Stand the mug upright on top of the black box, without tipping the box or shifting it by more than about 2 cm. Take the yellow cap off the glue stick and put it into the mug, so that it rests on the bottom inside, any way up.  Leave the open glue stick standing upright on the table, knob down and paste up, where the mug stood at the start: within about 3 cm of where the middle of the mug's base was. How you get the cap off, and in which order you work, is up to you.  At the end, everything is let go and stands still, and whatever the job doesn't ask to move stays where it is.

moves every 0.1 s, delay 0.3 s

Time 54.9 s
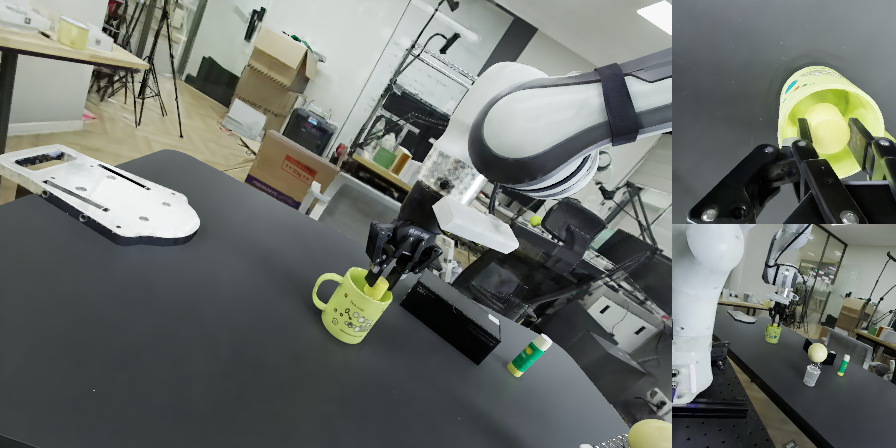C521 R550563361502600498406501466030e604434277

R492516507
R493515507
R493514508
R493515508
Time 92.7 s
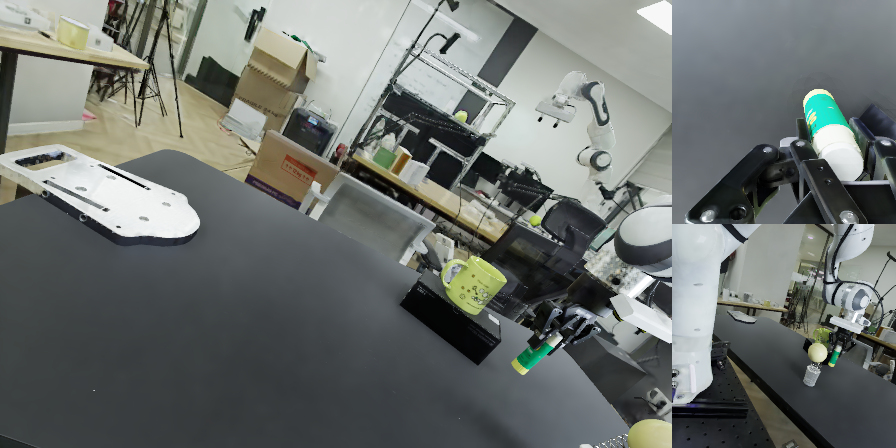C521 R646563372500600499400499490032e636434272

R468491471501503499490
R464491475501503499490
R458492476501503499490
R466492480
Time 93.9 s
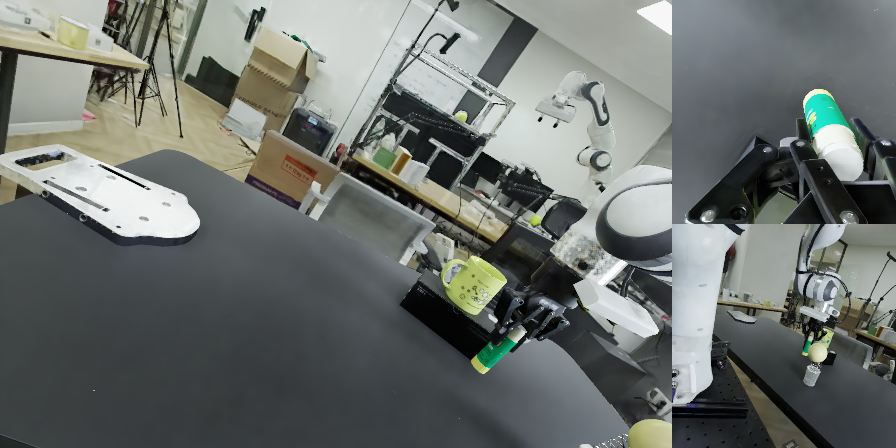C521 R612562360499600499400499491032e624426267

R467494497
R466494499
R461494500
R469494502
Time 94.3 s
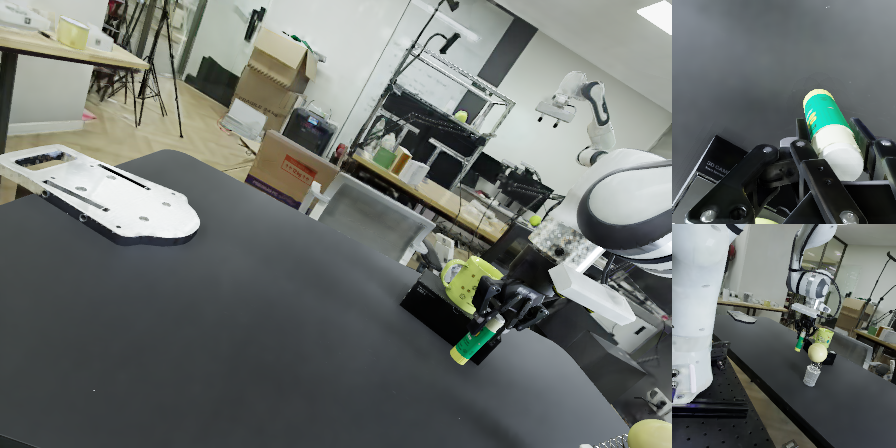C521 R599562360498600499400498491032e620425268

R467494503
R466496504
R462497505
R470498504
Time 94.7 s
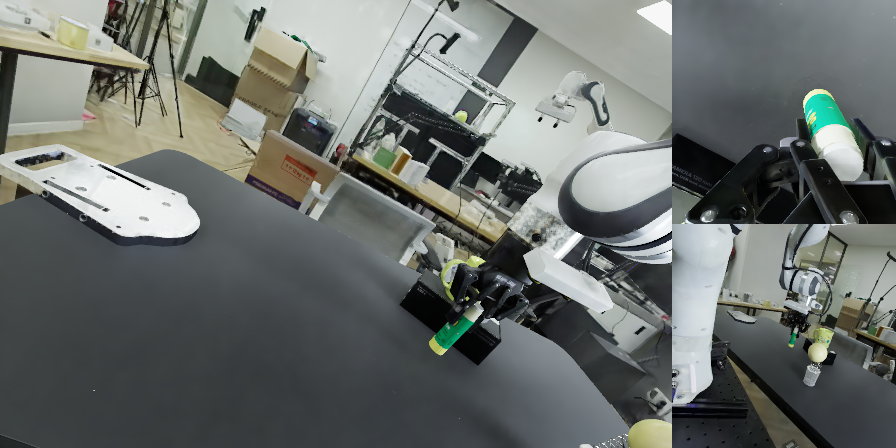C521 R587561360498600500400498492032e616426269

R468499504
R467500504499501497490
R462500505498501497490
R470500504498501497490
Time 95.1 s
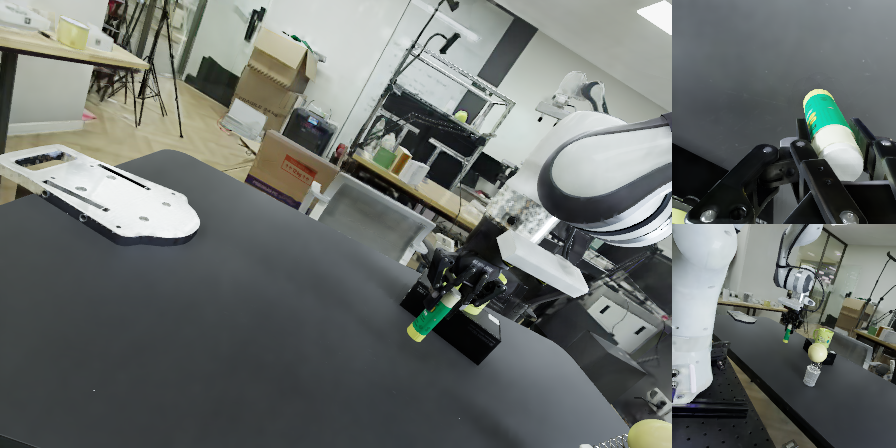C521 R575560361497600501400498492032e612427270

R468500504498501497490
R467500505499502497490
R463500505499502497490
R471500504499501497490
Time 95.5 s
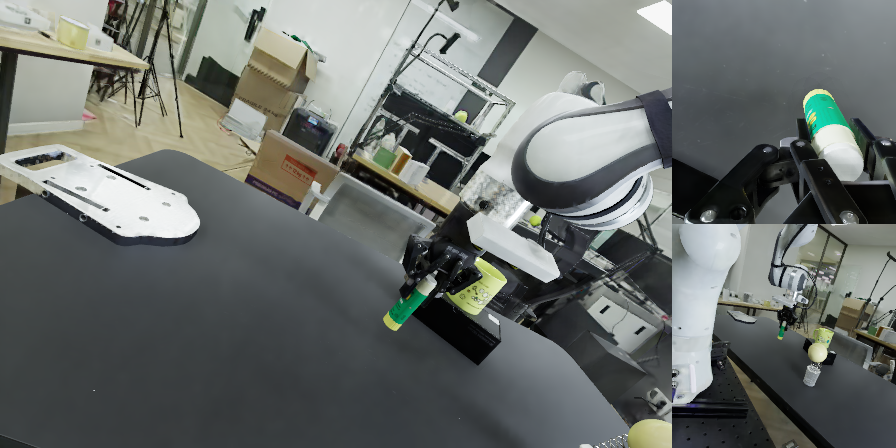C521 R564560361497600501400497491032e608429272

R476506504499501496490
R482512505499501496490
R485515505499502496490
R492513504499502497490
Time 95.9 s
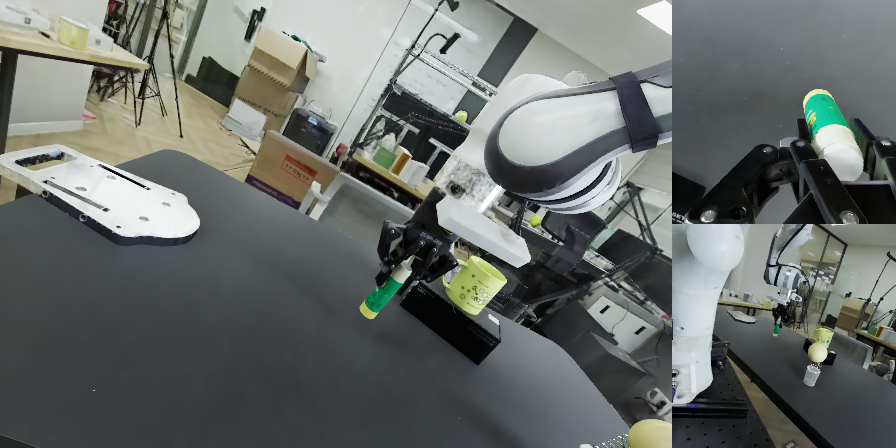C521 R552561362497600501400497491032e604431275

R499513504499502496490
R504513505499501496490
R506512505500501496490
R506512505500501496490
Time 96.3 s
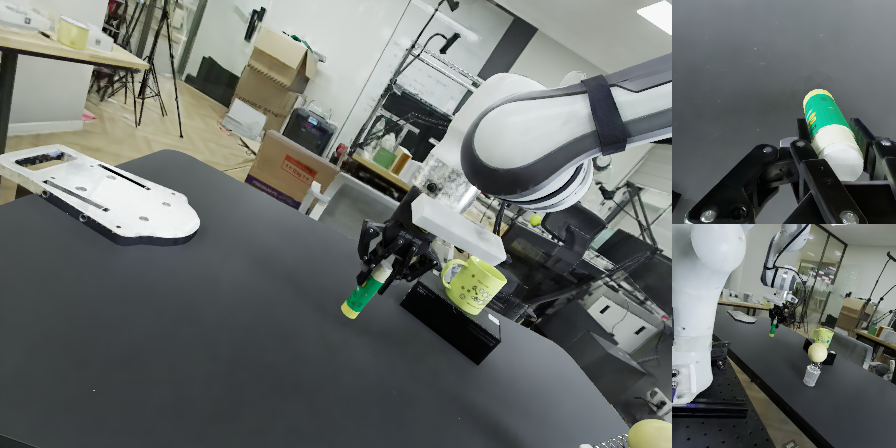C521 R547565362497600500400497492032e602435277

R505509504500501496490
R504508504501501497490
R504508504501501497490
R504509505501501497490
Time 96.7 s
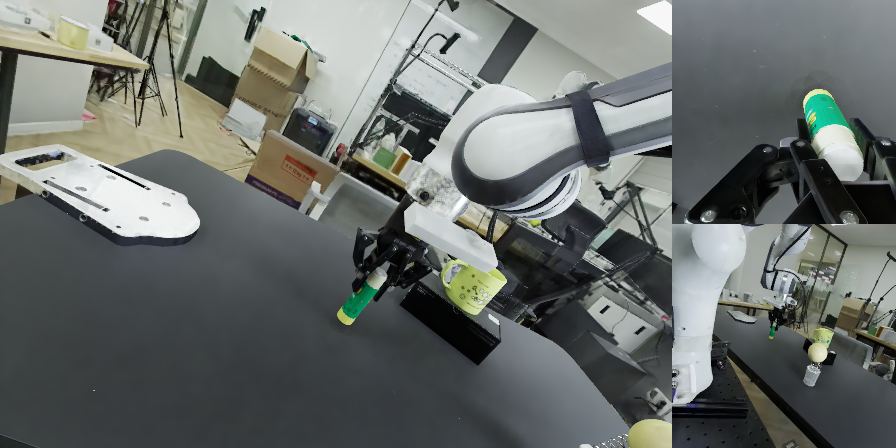C521 R548568362497600499400497492032e602437279

R504508506502501497490
R503506506502501497490
R503503506502501497490
R503501506502501497490
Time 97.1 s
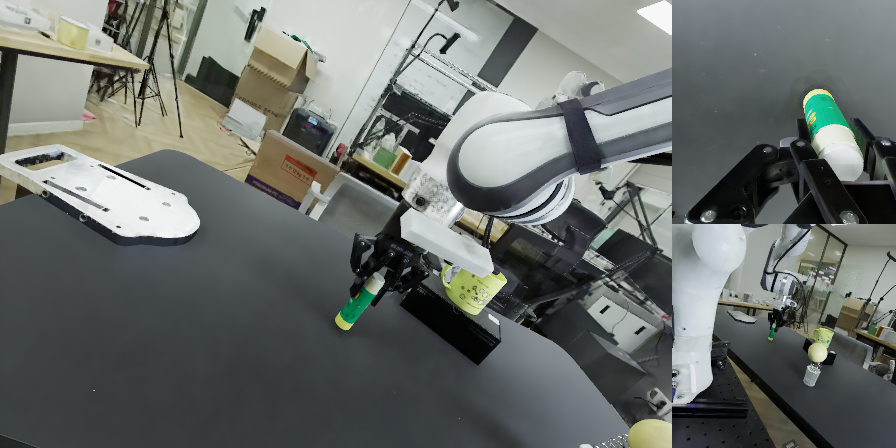C521 R548571362498600498400498492032e602438280

R503500506502501498490
R503500505502501498490
R503500504
R502500502
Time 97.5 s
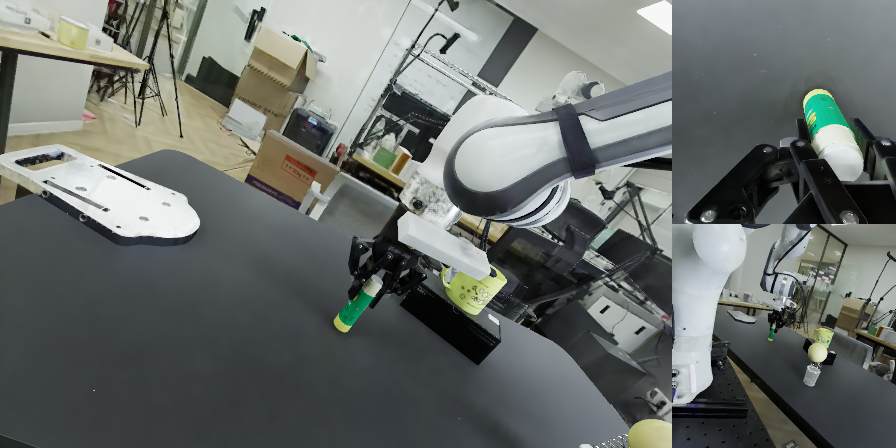C521 R548571362498600498400498492032e601439281

hold
hold
hold
hold
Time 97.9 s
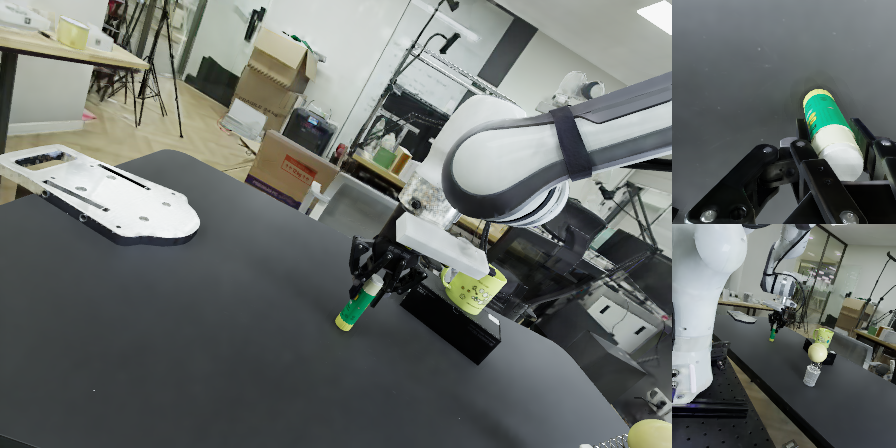C521 R549572363500600500400500493032e600439281

R500499500500500500519
R500499500500500500519
R500499500500500500519
R500499499500500500513
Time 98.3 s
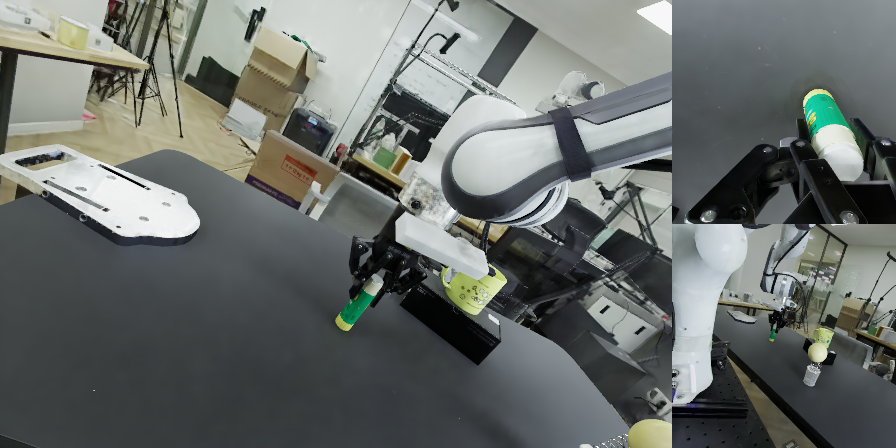C521 R549572364500600500400500493032e600439281

R500500499500500500505
hold
hold
hold
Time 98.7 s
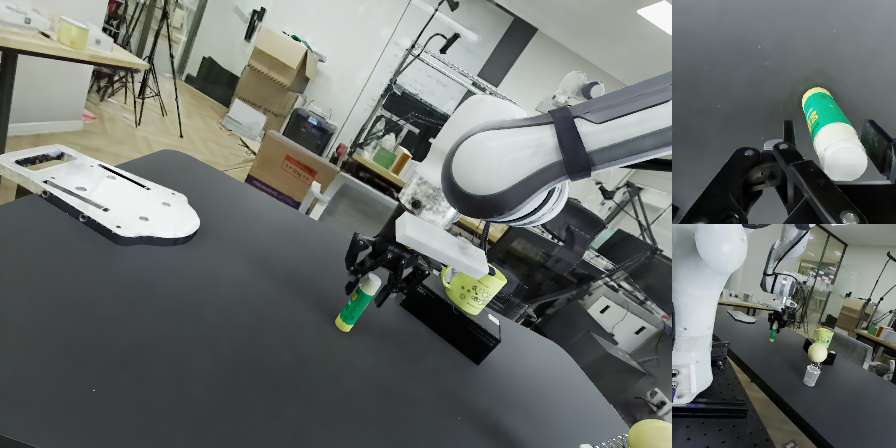C521 R549571364500600500400500493051e600438280

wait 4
R500486499
R500473499
R500455498500500500510
R501443495498500499510
R503433491497500499523
R503428489496500500515
R503436488496500501523
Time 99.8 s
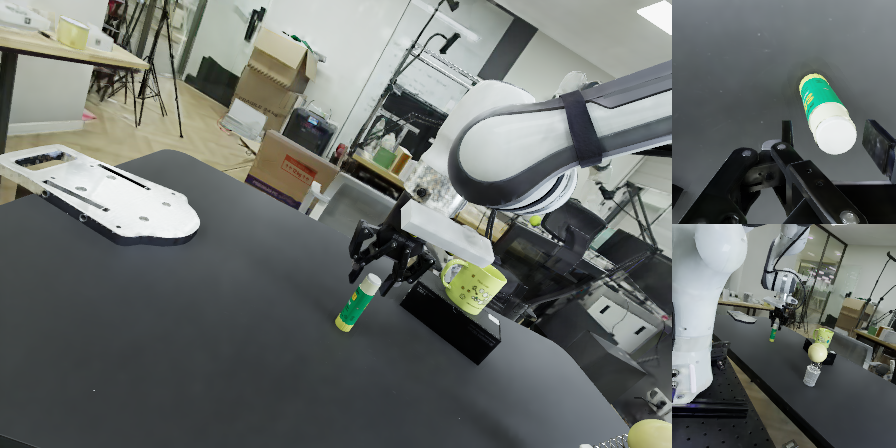C521 R548563366500600503400500493061e601435277

R503446488495499501515
R503467488495498501506
R502484489495498502500
R501495490495498502500
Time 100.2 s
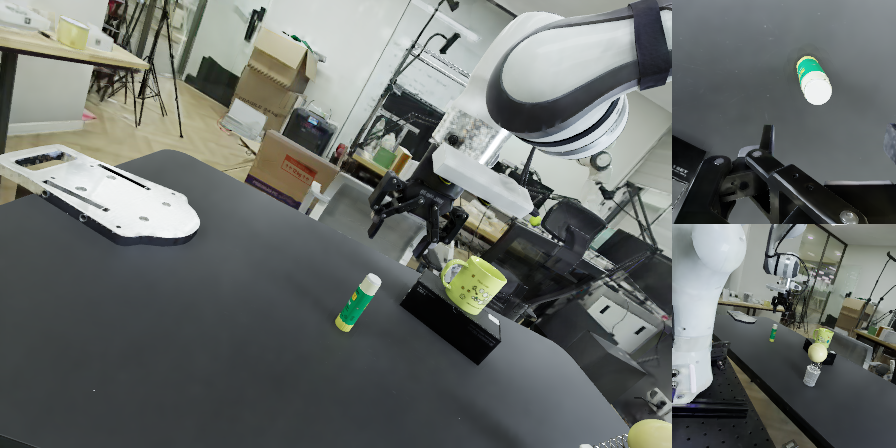C521 R548543366502600504400502495085e601427270

R501500490495498502500
R500501490495498502500
R500501490495497502500
R500500492496498502500
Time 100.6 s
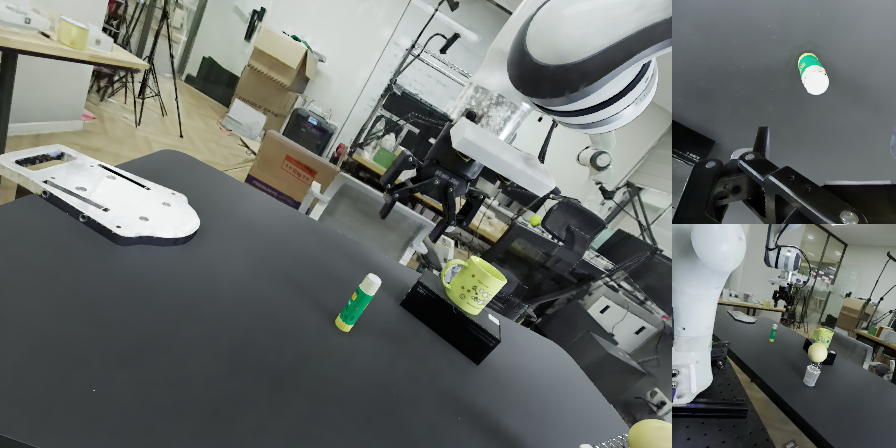C521 R549539366502600505400502495085e602425267

R500500495497499501500
R500499498
hold
hold
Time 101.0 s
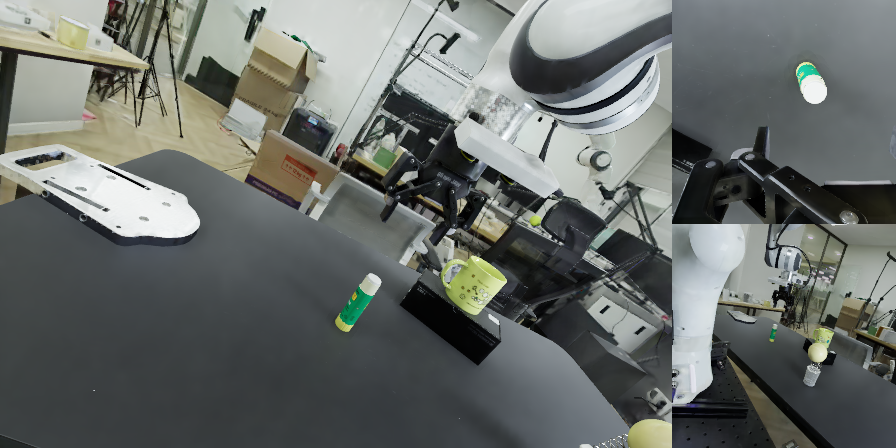C521 R549539364500600500400500493085e602425267

hold
hold
hold
hold
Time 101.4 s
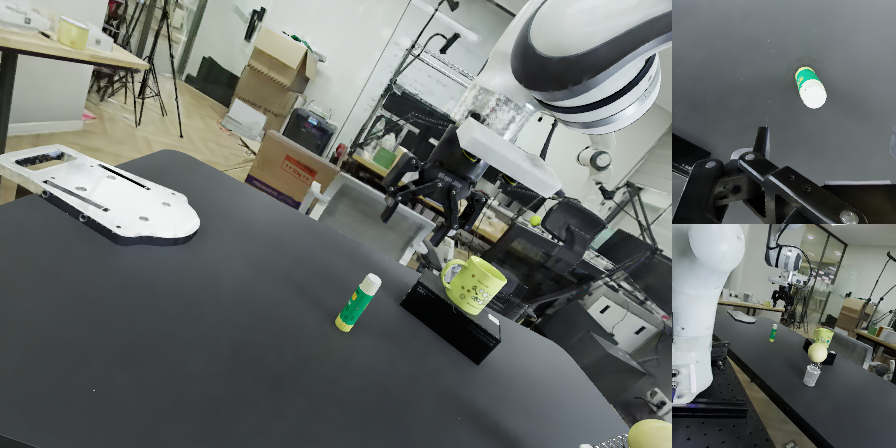C521 R549539363500600500400500493085e602425267

hold
hold
hold
hold
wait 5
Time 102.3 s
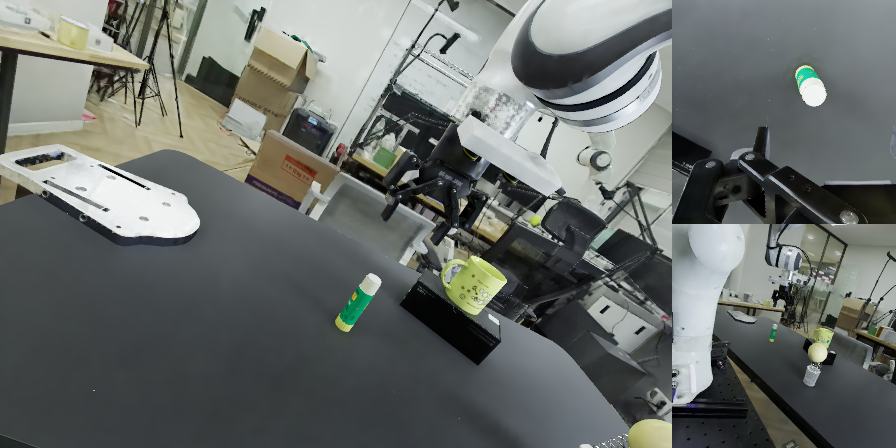C521 R549539363500600500400500493085e602425267

hold
hold
hold
hold
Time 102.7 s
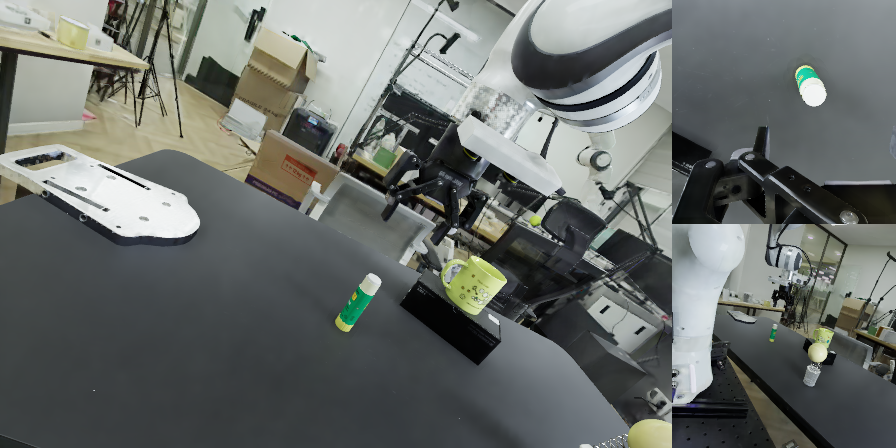C521 R549539363500600500400500493085e602425267

hold
hold
hold
hold
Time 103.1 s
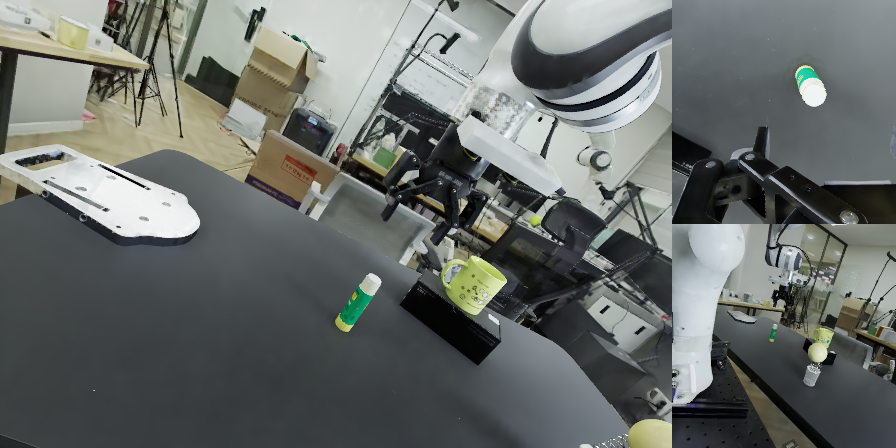C521 R549539363500600500400500493085e602425267

done
